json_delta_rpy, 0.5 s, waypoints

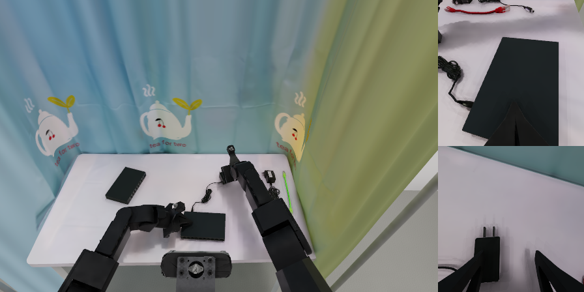R 674 -95 41, 60 21 -77, 35 -94 1, 55. L 439 62 36, 20 -82 -54, -98 -19 -8, 0. Camera -51 -20 901, 72 -2 -70, 0 -100 3

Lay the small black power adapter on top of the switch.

{"right": {"position": {"x": 2.4, "y": 10.9, "z": 8.0}, "rotation": {"roll": 0.7, "pitch": -0.6, "yaw": 0.9}, "grip": 0.56}, "left": {"position": {"x": -11.7, "y": 9.0, "z": -25.3}, "rotation": {"roll": 2.6, "pitch": 3.4, "yaw": 0.4}}}
